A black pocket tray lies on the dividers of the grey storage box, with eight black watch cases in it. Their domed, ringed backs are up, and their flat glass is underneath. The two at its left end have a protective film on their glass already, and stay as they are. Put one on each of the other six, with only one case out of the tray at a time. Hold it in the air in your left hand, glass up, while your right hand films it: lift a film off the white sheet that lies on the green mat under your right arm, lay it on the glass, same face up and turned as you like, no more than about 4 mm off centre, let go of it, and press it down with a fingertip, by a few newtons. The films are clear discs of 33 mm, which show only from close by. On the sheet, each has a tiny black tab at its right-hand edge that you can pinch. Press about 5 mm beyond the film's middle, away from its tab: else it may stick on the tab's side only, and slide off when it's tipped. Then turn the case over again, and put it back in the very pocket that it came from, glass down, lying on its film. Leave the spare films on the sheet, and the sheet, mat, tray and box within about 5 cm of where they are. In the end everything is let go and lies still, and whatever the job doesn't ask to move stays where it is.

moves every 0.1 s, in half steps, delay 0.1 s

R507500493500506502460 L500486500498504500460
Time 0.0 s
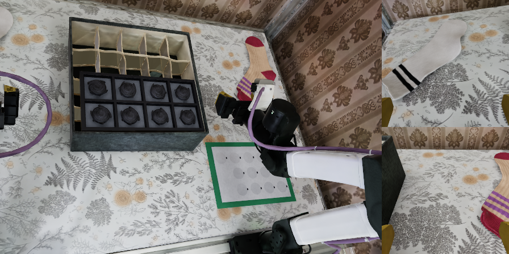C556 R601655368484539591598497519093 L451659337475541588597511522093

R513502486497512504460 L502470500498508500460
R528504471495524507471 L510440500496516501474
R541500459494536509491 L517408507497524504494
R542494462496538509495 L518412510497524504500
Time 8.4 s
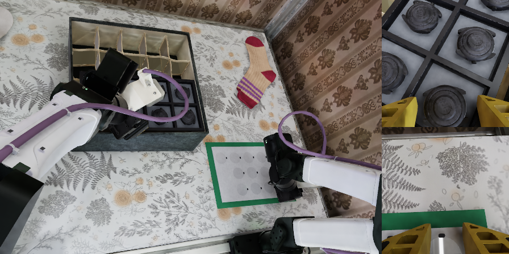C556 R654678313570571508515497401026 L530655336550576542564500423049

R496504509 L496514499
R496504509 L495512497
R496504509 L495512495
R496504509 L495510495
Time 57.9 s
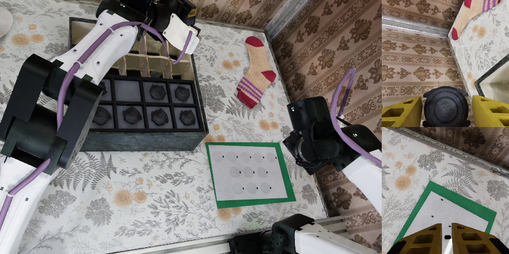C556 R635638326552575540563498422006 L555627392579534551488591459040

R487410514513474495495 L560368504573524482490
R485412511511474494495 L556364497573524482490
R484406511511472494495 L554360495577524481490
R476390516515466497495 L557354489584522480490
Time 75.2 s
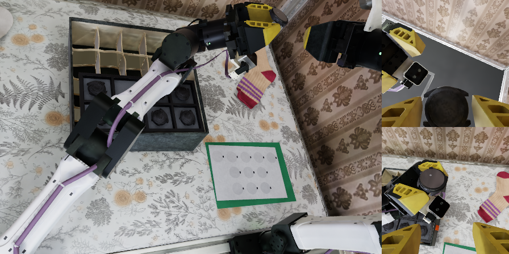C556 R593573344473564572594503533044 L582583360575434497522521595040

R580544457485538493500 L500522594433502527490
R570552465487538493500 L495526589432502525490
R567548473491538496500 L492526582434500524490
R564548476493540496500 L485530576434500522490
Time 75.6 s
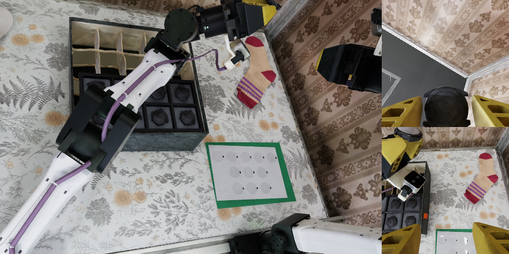C556 R603579339486569571599502517044 L582586372583445514518549585040

R561544480496540497500 L482532572435500520490
R556542485500540500500 L479538565435500520490
R555542491502540500500 L476542560433498519490
R552538496506540501500 L473546552433498517490
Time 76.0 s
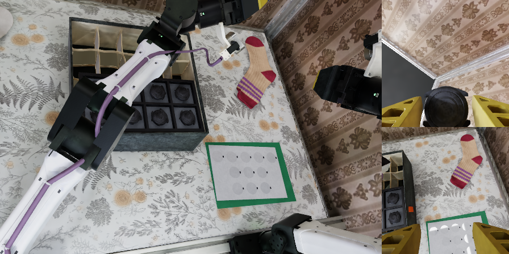C556 R611589335500573568600500499044 L580590382587459528512572568040

R549536500508542502500 L469546545436498516490
R546536503510542502500 L466546538436498516490
R546536503510542502500 L463550533436498514490
R544538505510540502500 L458552524436496514490
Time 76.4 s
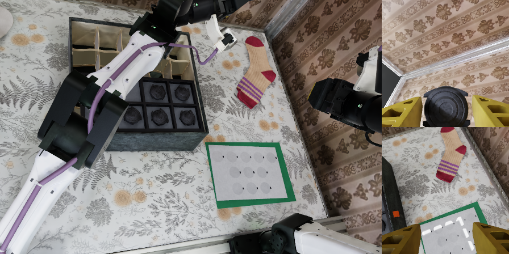C556 R617598334513574566598500482044 L576597389589476539504589545040

R544538505510542500500 L458554518436496514490
R544540505510542500500 L455554509436496512490
R544540505510542500500 L455552503437496510490
R544542505510542500500 L452556496435496509490
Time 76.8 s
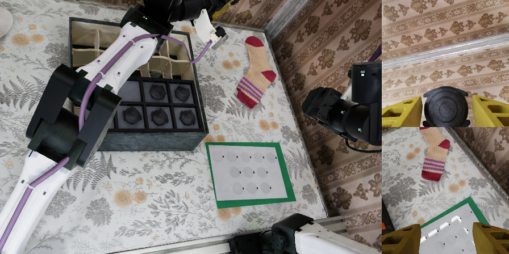C556 R622607334524574563593500464044 L571605393588494547496598518040

R544540505510542500500 L451556490435496509490
R542542504510542500500 L448556484435494507490
R542544504510542500500 L447556477435494507490
R540546504510542500500 L447556469435494507490
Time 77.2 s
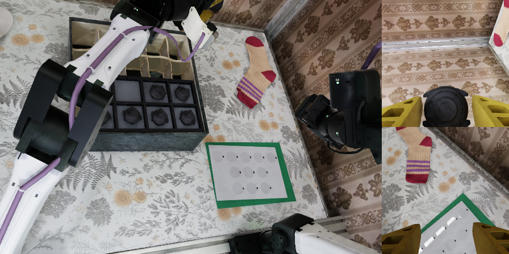C556 R627618334536573558584501446044 L563614393585515550490599486040

R540548504511542498500 L448554463436494505490
R540550506509540498500 L446554454436492505490
R539554508507540497500 L445554450436492504490
R539556508505540497500 L444550444436492504490
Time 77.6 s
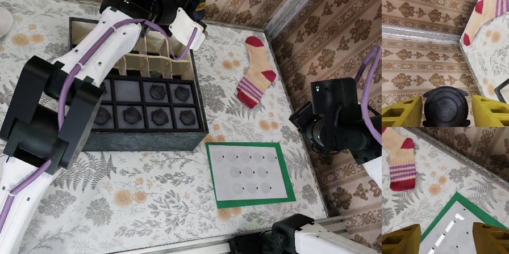C556 R631626335544572553574503433044 L556622390581531549488592462040

R540556506505540497500 L445548440436492504490
R538558505505540495500 L444546432436490504490
R540560504505540495500 L445544426434490503490
R538562504503540495500 L447542418434490501490
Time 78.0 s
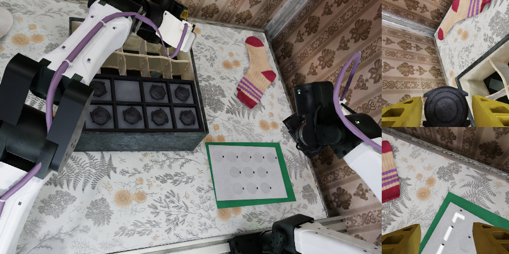C556 R635638336553573543559504420044 L547630383576549543488576436040

R540562502503540495500 L447540416434488501490
R538564502503540495500 L447540410433488501490
R539566500503540495500 L447536406433486501490
R539570498503540495500 L449534400433486501490
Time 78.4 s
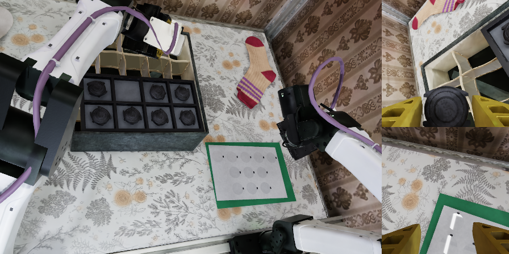C556 R639650337560573533543505410044 L539636375571562534491556417040

R539572498503540495500 L450532394433486501490
R537574497501536494500 L454526395435486499490
R533568496502532492500 L459522400439488498490
R527554495502524492500 L469516412447490498490
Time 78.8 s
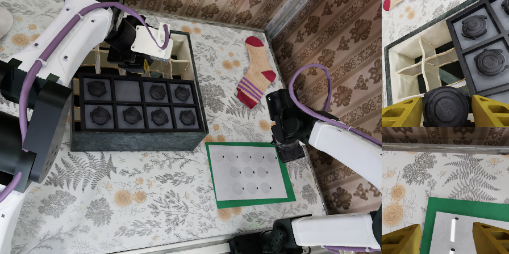C556 R643662338564574522526506404044 L532640363566572523496533406040

R524540493500518492500 L480522429454492497490
R520530492500514492500 L487528442460494496490
R520526490496510491500 L491530451466496495490
R519524485494508491500 L493532456469496494490
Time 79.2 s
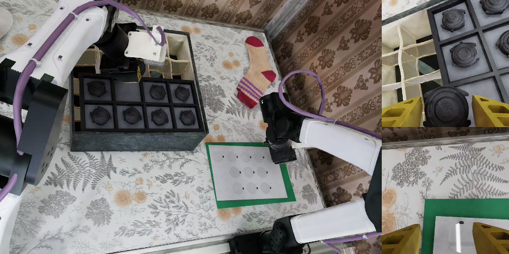C556 R644668339565573521520509403044 L530642359564575517499522403040

R520520484492508490500 L494534460471496494490
R520518482492506490500 L495532462471498494490
R520516482490506490500 L497532465473498493490
R520516480490506490500 L496534467471498492490
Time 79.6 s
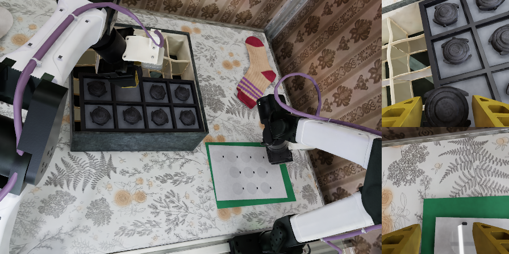C556 R644671339565573520518511402044 L529645357563577514500518402040

R518516481490506490500 L496538467471498494490
R518512479488504489500 L498536467473498493490
R518508479488504489500 L500534469473498493490
R519504477488504489500 L500534471475498493490
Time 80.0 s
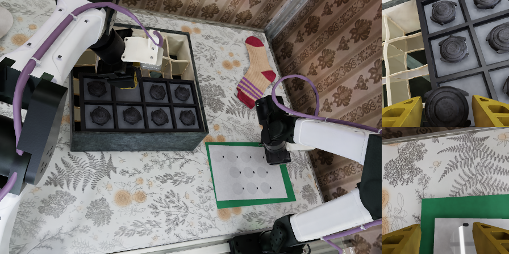C556 R645673340565573520517512402044 L528645356563577513500516401040

R517504477488502489500 L500532471475498493490
R517504477488502489500 L500532471475498493490
R517502477486502489500 L500532471475498493490
R515502478487502491500 L501530474477500491490
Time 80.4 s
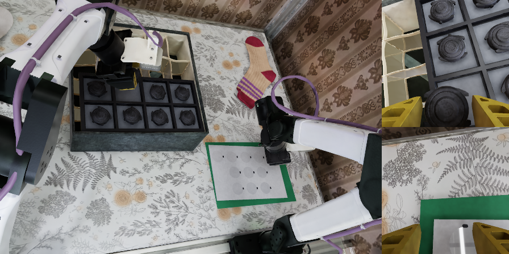C556 R645673339566573519516511402044 L528646356562577512501514401040

R512500482489502494500 L504522480483500493490
R507498485491500496500 L507508487489502494490
R504500489492500498500 L507496493497502495490
R502500492 L507492497
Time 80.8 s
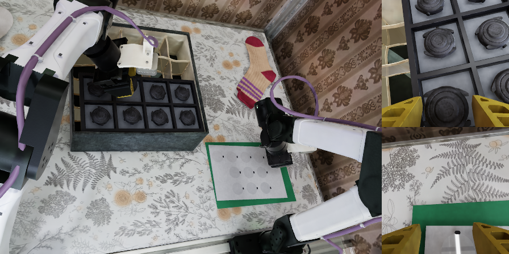C556 R647673337568571516516507401044 L528650353564577505502505400040

L504492503
L504494503
L502494502
R497500504 L502496502
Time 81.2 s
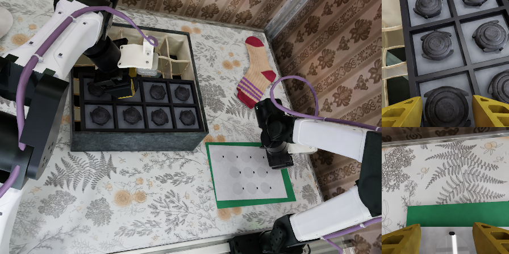C556 R647673336569571515515505401044 L528650352565576504502504400040

R497500504 L501496504
R497500504 L501496504
R497500504 L501496504
R497500504 L501496504
R497500504 L501496504
R499500504 L502496502
R497500504 L501496504
R497500504 L501496504
R497500504 L499496504
R499500504 L499496504
R500504502500502500481 L499502504500500500490
R500508500500502500481 L502508502
R500510500498502502489 L502512502498500502490
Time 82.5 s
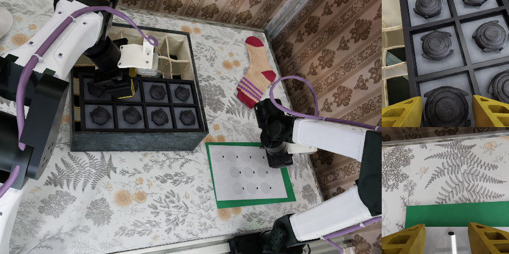C556 R647674336569571514515504401031 L528650352565576504502504400040

R500508500 L502518502
R500506502500502500500 L500524502496500501490
R500506502 L500530502494500501490
R500506502500502500500 L500534502491500502490
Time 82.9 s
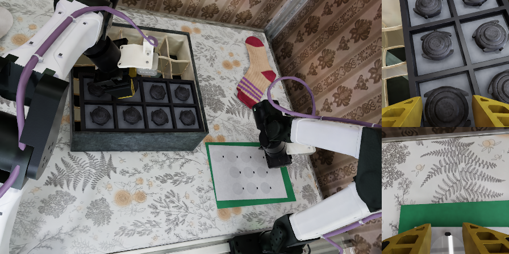C556 R647676335569571512515501401026 L528651352565576504502503400040

R500506502 L500536500491500502490
R500504502 L502526502
R499502504502502500500 L500518502
R499502504 L500514502
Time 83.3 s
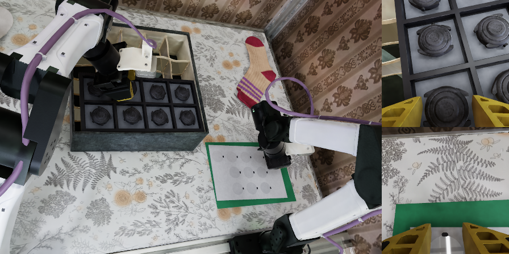C556 R647676335569571511515500401026 L528654352564576502502501400040

R499502504 L500512502
R499500506 L500512502498500502514
R499498506 L500512502498500502509
R499498506 L500512502498500502506
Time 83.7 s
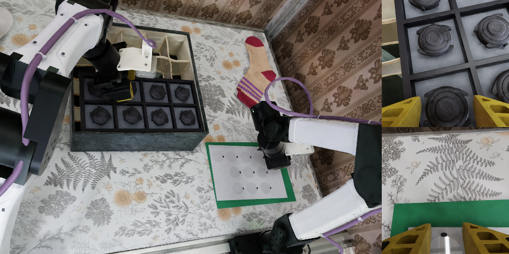C556 R647677335570571510515499401026 L528654352564576502502501400046

R499498506 L500510502
R499500504 L500506502
hold
hold
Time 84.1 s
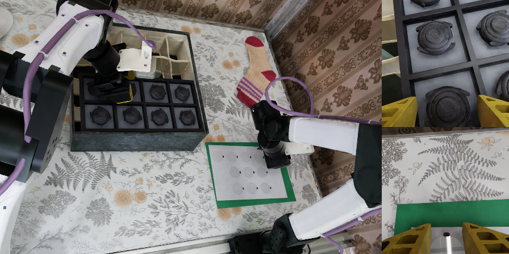C556 R647676335569571511515500401026 L528655353564577501502500400049

L498484500504500499500
L498466500508500500500
L500448498513500498500
L500430498517500497500
L498416500521500496500
L498404500524500495500
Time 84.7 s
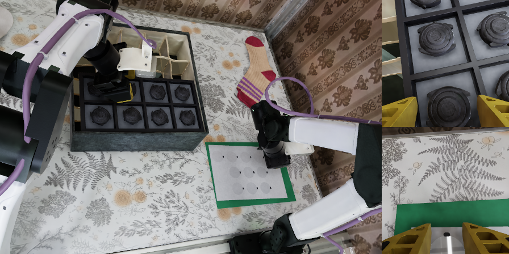C556 R647677335569571511514501401026 L528653353565576503502502400049

L505406493524494495500
L515416487522488494500
L528444473513474495500
L544472464505464495500
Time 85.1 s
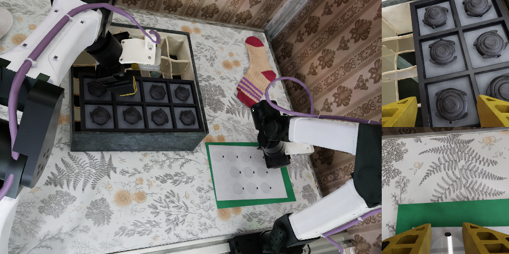C556 R647677336569571511514501401026 L529644352566575510505509401049

L554492464501456494500
L556496475502452492500
L548492485505450493500
L540484496508452491500
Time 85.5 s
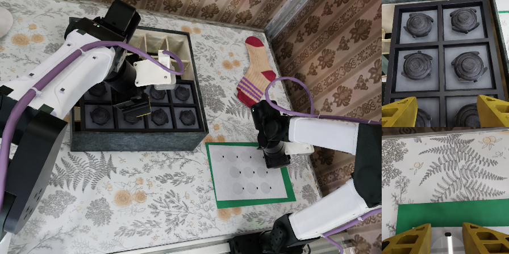C556 R647677336569571511514501401025 L537648343563576516521504402049

L531478500510456492500
L519472508512468492500
L513472507512472492500
L513472507512476492500
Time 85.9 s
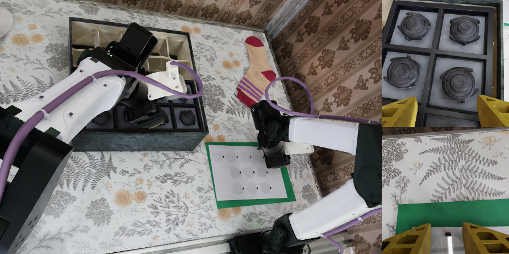C556 R647677336569571511514501401025 L542650341560575526538502408049

L515476499509478494500
L515474495509480494500
L513474496511482494500
L511474496511482494500
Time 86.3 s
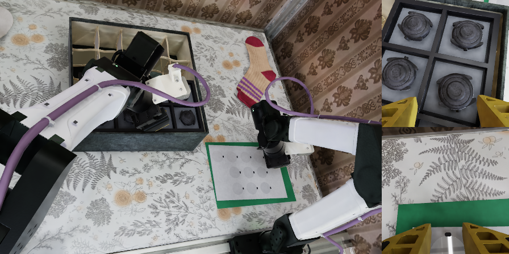C556 R647677336569571511514501401025 L544651339558576529544500410049

L513472498511482494500
L508470500511486494500
L504468503513490495500
L499466506513492495500
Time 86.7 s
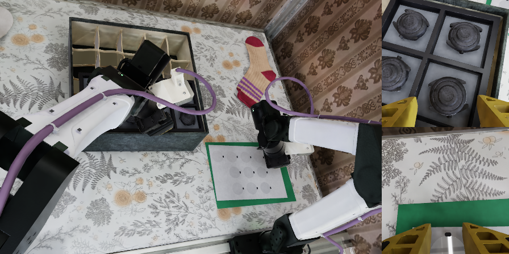C556 R647677336569571511514501401025 L546652338557576532550499413049

L499466504513494495500
L499466504513494495500
L499466504513496495500
L502470502513496495500
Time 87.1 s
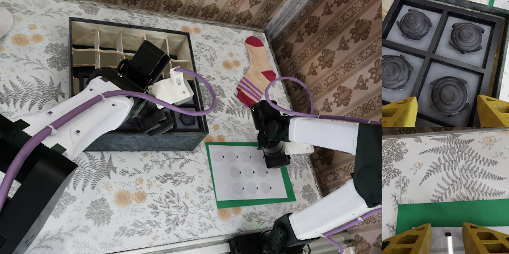C556 R647677336569571511514501401025 L545650338557575534551501414049

L504480503509498496500
L504494501
L502504502
L500506500
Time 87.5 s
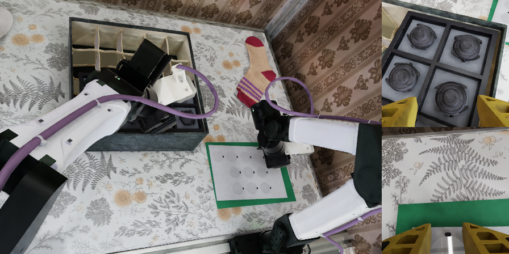C556 R647677336569571511514501401025 L546647339558572538552504415049

L500506500
L500506500
L500506500
L500506498
L500506498
L500506498
L498506500
L500506500
L500506498
L500506500
L500506500
L500506500
L498506500
L500506500
L500504498
L500504500
L500502500
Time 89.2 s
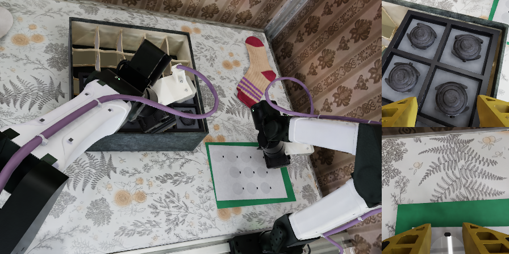C556 R647677335569571511514501401025 L546647339558572538552503415049

L500500500
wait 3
L502506498498500502500
L506512499
L510520500495500503500
L514520501
R500500502 L512512502
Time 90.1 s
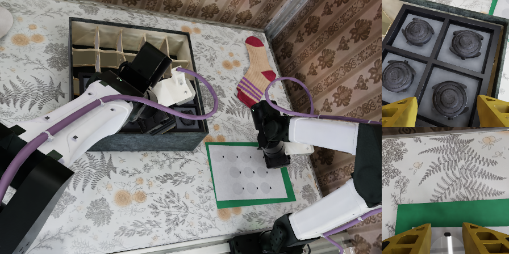C556 R647677335569571511514501401025 L546650339557574536552502414049

R500502500 L507504505500498500500
R500504500498500500500 L504500509500498500500
R500506498 L502504509
R500506498496500499500 L504504509
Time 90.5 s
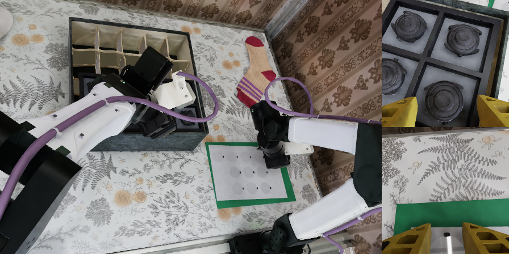C556 R647677335569571510514500401025 L547653338556575534551501414049

R500506498 L502502509500498500500
R500504500 L502500509
R500504500498500500500 L502500509
R500506498 L504504509500498500500
